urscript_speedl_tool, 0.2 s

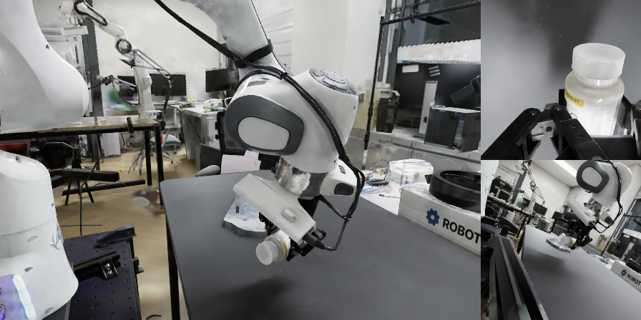R 80 317 543, -13 93 35, -68 -34 65, 50. Camera 410, 0 25 97, 100 0 0

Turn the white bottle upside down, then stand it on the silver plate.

speedl(in_tool([-0.077, 0.068, 0.016, -0.84, -0.60, -0.88]), a=5)
rq_move(225)
